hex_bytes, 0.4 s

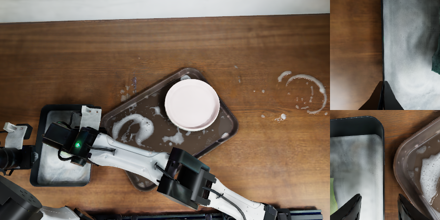R -232 838 238, -16 87 48, 98 18 1, 42. L -410 854 167, 18 95 24, 98 -19 0, 3. Camera 894, 0 93 35, 100 0 0

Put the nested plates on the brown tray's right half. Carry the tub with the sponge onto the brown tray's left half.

7C87FC85B7E77F07F78B5800800800800800800FFF
